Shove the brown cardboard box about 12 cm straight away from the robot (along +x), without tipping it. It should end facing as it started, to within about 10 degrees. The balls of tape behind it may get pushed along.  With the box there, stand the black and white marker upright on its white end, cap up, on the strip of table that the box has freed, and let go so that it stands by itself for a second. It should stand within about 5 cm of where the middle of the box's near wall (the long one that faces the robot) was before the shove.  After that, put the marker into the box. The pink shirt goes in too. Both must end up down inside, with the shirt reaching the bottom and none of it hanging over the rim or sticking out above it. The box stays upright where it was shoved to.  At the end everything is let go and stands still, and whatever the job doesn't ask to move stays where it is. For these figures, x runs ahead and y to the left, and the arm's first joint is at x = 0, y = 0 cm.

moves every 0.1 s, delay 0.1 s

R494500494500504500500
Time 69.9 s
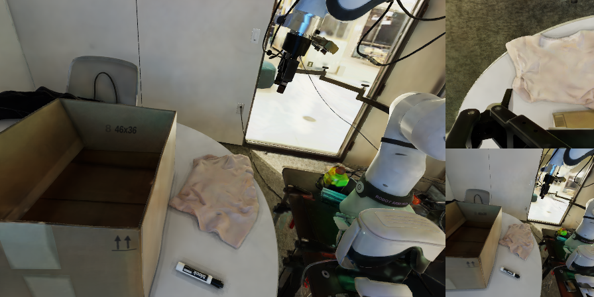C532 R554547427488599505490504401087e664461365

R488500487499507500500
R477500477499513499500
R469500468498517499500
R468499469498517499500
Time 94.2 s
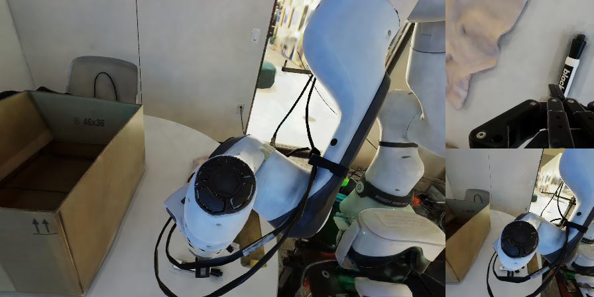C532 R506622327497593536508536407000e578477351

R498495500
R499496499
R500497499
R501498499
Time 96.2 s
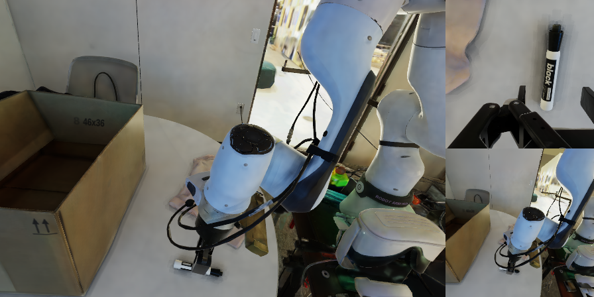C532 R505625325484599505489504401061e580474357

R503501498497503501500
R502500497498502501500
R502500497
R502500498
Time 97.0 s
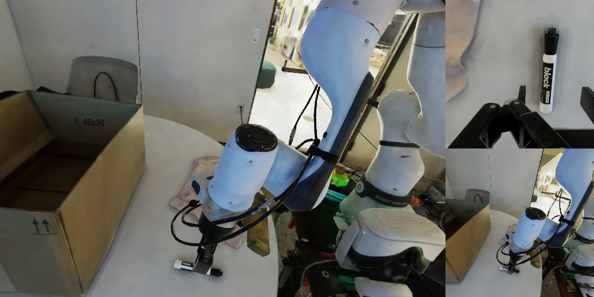C532 R506625325483599502486500401061e580474358

hold
hold
hold
R506509500
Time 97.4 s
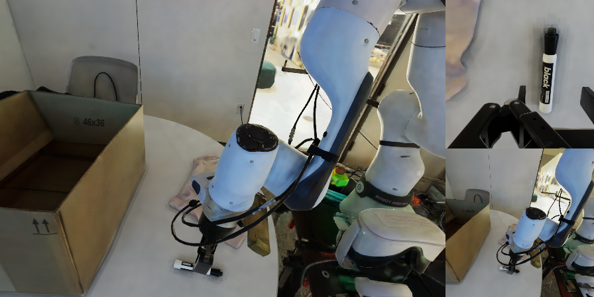C532 R506625325483599502487500401061e580474358

R510517500
R511520499
R508524499500500500495
R504525499500500500495
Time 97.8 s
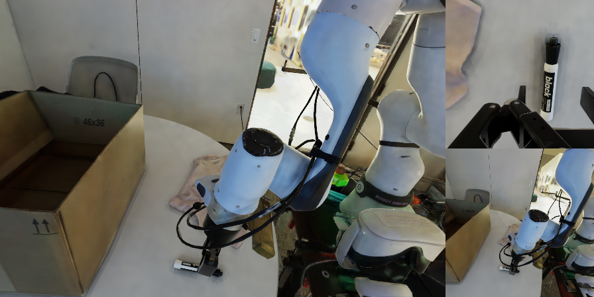C532 R509627325483599502487500401060e579475358

R501524499
R499522499
R497518499
R495517499
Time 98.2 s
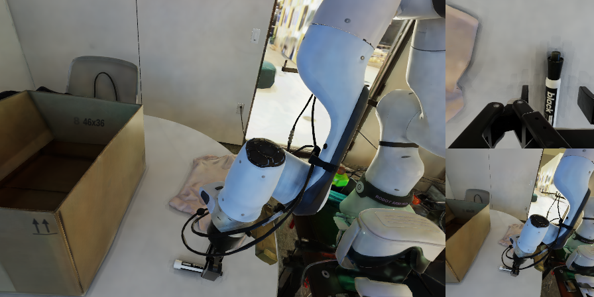C532 R511632325483599502486499401056e577477356

R494516499
R493517500
R492516500
R492515499501500500491
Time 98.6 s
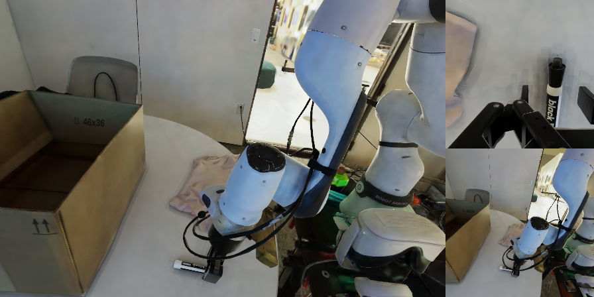C532 R512634325483599501486499401056e576478354

R491512499501499500491
R491511499501499501486
R491510499501499501494
R492509499501500501488
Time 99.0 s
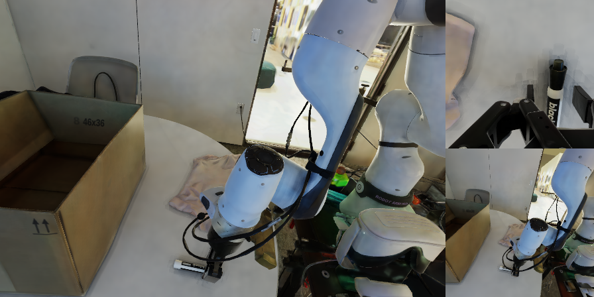C532 R512635325484599501486499401043e575479354

R492509500502500500494
R492509500502500500460
R494508500501500500464
R496507500501500500467
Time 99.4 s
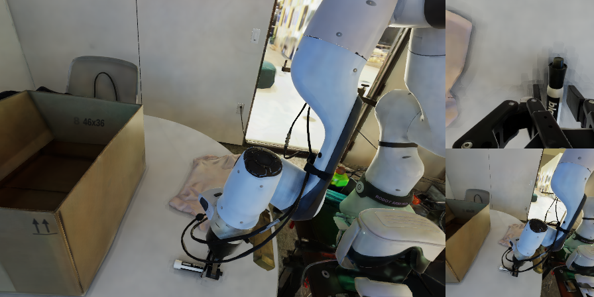C532 R511636325483599502487499401030e575480353

R498504500501500500473
R500502500500500500482
R501502500500500499483
R502502501500500499483
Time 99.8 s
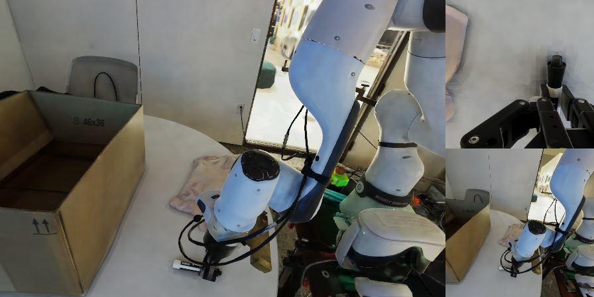C532 R510637324482598502487500401017e574481352

R502502501500500499483
R502502501
R502502501
R502502501
R502502501
R502502501
R502502501
R502502501
R502502501
R502502501
R502502501
R502502501
R502502501
R501498502502498498490
R499494503504496497490
R497485507509491495490
R494475510513486493490
R492465512516483491490
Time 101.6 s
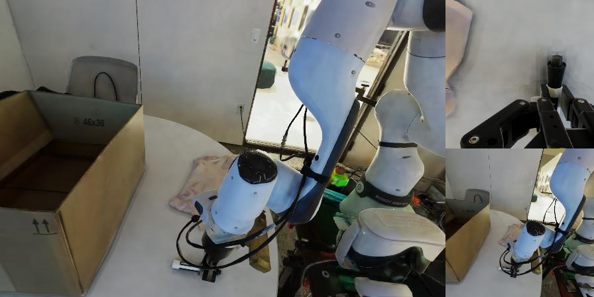C532 R509637325485599507492505400017e574481352

R491456512517482490490
R492451512517481490490
R494450512517481490490
R495452512517481489490
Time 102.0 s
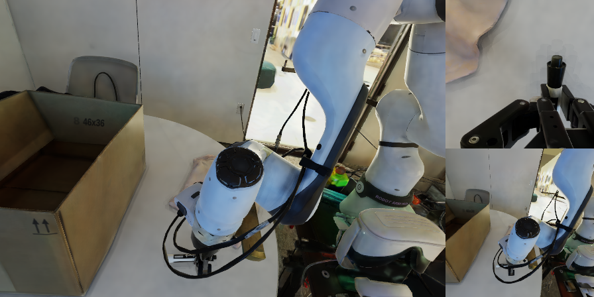C532 R505629328490597522510523403017e576478354

R496454513517481489490
R496458512517481489490
R495460512517481489490
R494464512518480489490
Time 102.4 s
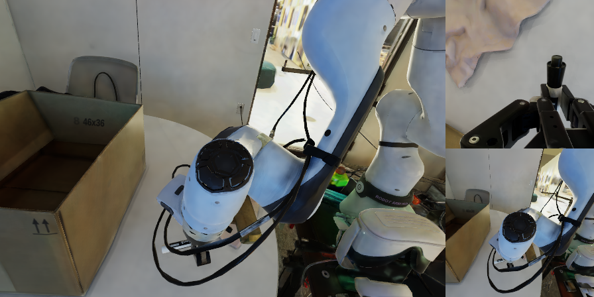C532 R502618332494593537530537412017e579476352

R492466512518479489490
R491469513519479489490
R489473513519480489490
R488478514519480489490
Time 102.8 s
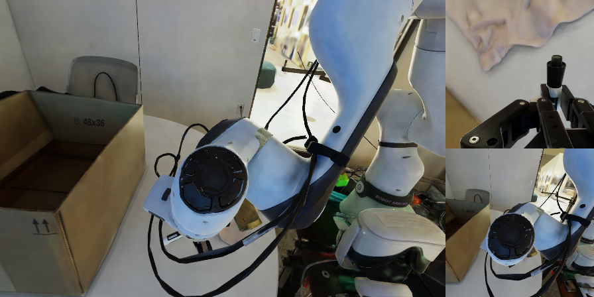C532 R499610336494586551549547427017e580476350

R487481514519480489490
R486484514519480489490
R485485515519480489490
R484486515519480489490
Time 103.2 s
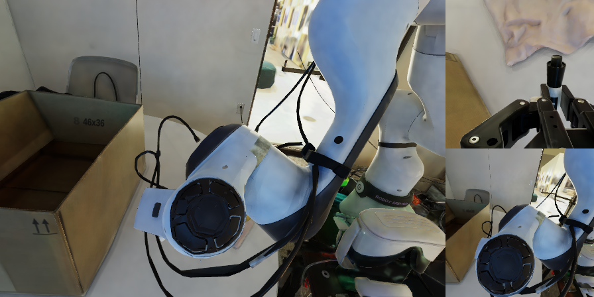C532 R495607339490576565566553448017e578479347

R484487515519480489490
R484488515519481489490
R484489515519481489490
R484490515520481489490
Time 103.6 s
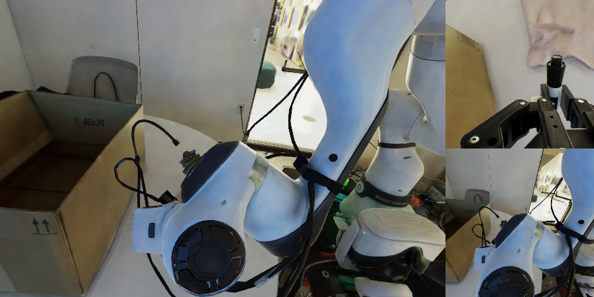C532 R491606344483564575580554472017e576482344

R484490514520481489490
R484491514520481490490
R484492514520481490490
R484492515520481490490
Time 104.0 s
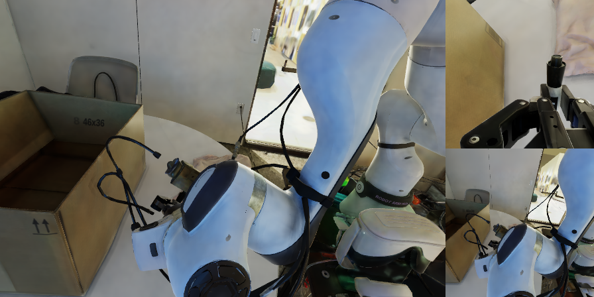C532 R486606348473552581587549498017e574486341

R485493515520481489490
R486493515520482489490
R487493515520482489490
R488492515520482489490
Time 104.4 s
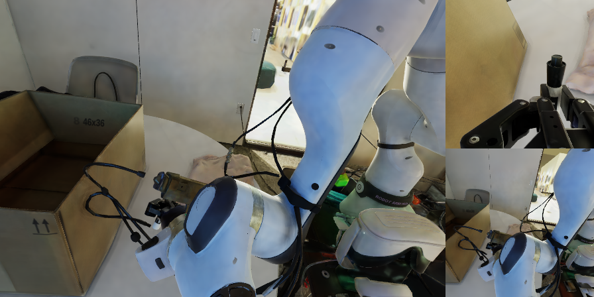C532 R480607352461540583589539523017e572489338

R488492515520481490490
R489492515520481490490
R489493515520481490490
R489495515519482489490
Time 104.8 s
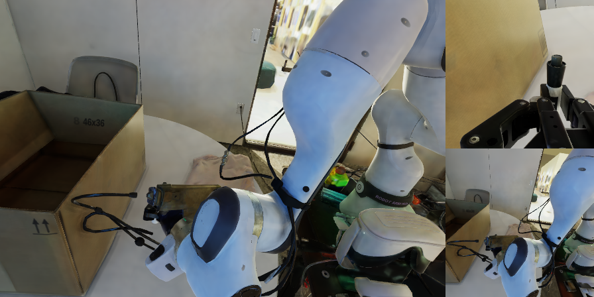C532 R475608356448528581585524546017e570492337

R490497514518483490490
R493497509513487492490
R497500506509491493490
R499501502506493495490
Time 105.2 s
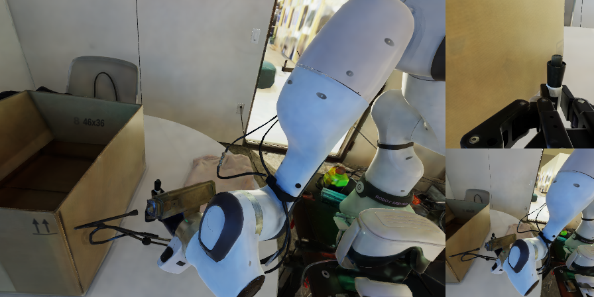C532 R471609360438519576578509562017e569494336

R499502501505495495490
R499503501504495496490
R499503502504496496490
R499503502504496496490
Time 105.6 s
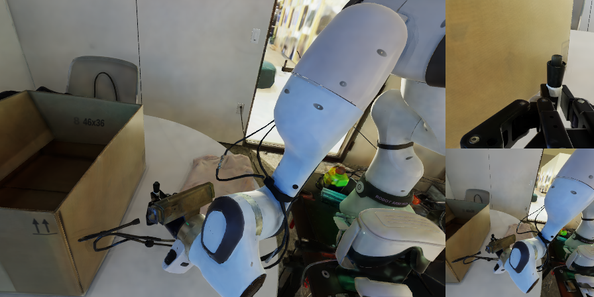C532 R470612361435518574575504566017e568496336

R498502502503496497490
R498500501502497497490
R499497500501498498490
R499495500
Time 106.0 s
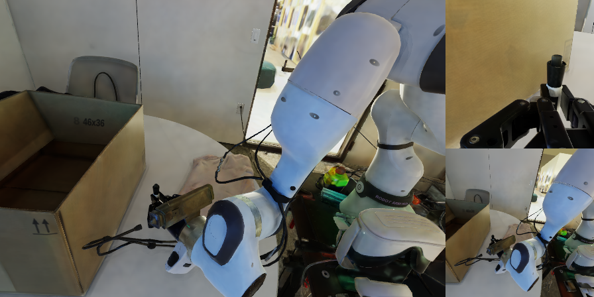C532 R470614361433517572573501568017e568498335

R499494499
R499494499
R499494499
R500494499
R500494500
R500494500
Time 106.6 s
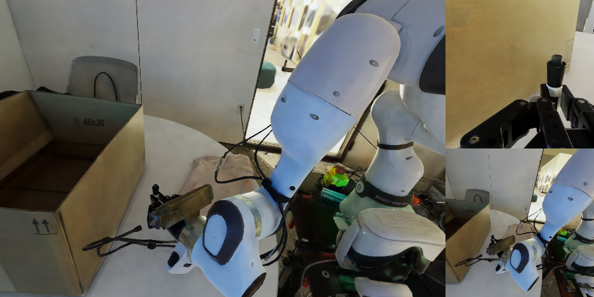C532 R470614361433517572573500568017e568498335

R501495500
R502497501
R503499501
R504500502
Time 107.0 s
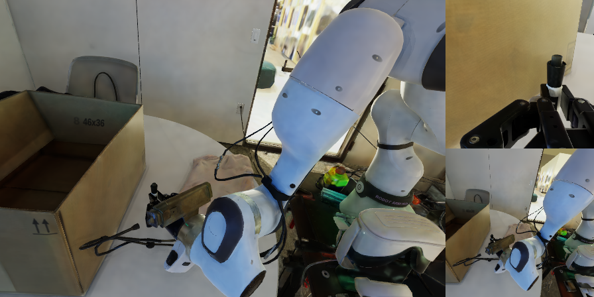C532 R469612361432517572573500569017e568497336

R503501501
R502500501
hold
hold
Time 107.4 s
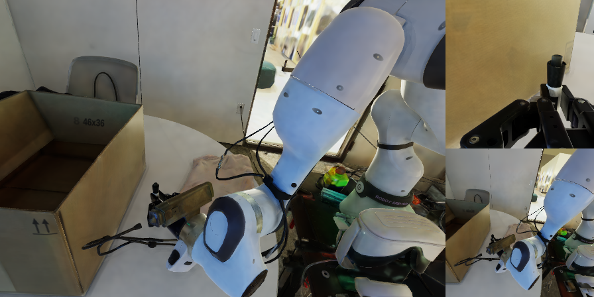C532 R470613361433518572573499569017e568496336

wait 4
R500504500
R500507500
R500509500
R500511500
R499514500
R499515500
R498517499
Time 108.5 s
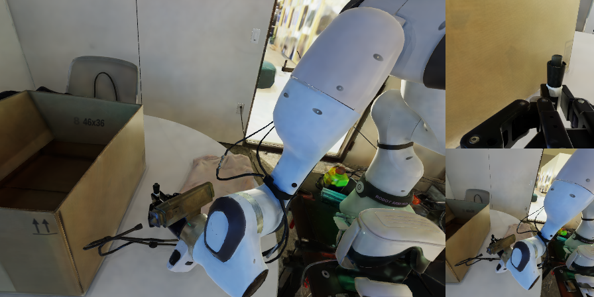C532 R471613361433518572573499569017e568496336

R497518499
R496517498
R495517498
R494518497
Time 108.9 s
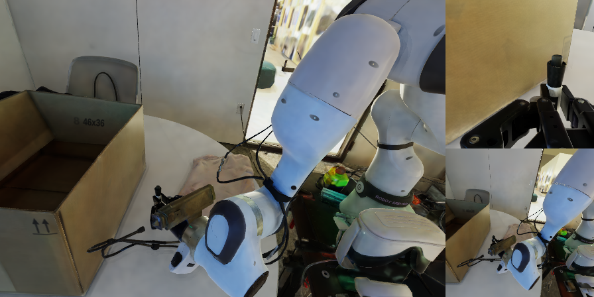C532 R472616362433518572573499569017e568498335

R494517497
R494518497
R494518497
R494518497
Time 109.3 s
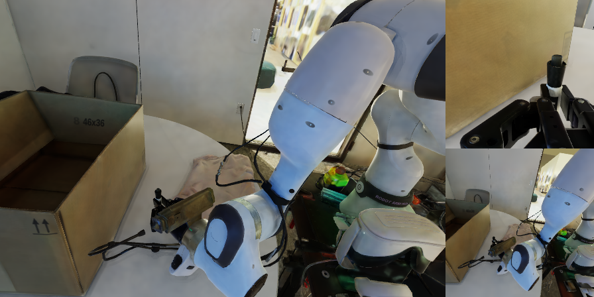C532 R471618362433518572573499569017e567500335

R495520497
R496523498
R500500500500500500490
hold
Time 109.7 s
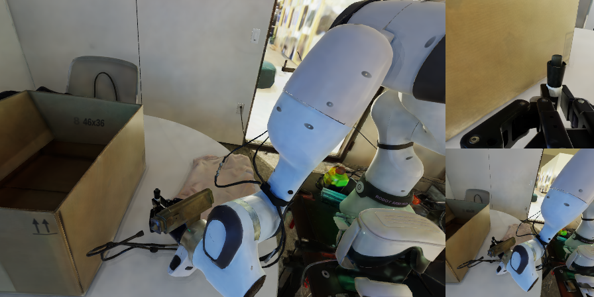C532 R471618362433518572573499569017e566500335

hold
hold
R500500500500500500540
R500500500500500500540
R500500500500500500540
